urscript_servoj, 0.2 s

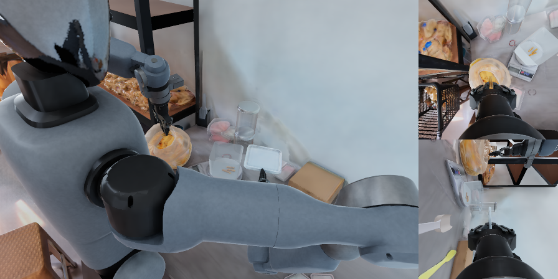R joints -150 -38 54 109 1 -20 68, 482 -140 167, 81 59 1, 0 -1 100, 9. L joints 122 30 -86 -123 -163 34 -75, 390 261 176, 17 17 -97, -13 -97 -19, 13. Camera -121 -455 787, 59 55 -60, 69 -72 1
servoj([-2.6203, -0.6589, 0.9457, 1.8938, 0.0089, -0.3440, 1.1916]) # right
rq_move(232) # right
servoj([2.1304, 0.5304, -1.5064, -2.1497, -2.8520, 0.6021, -1.3171]) # left
rq_move(222) # left

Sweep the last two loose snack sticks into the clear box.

rq_move(255) # right
servoj([1.7147, 0.7592, -1.0986, -2.1726, -2.7544, 0.7289, -0.9262]) # left
rq_move(229) # left
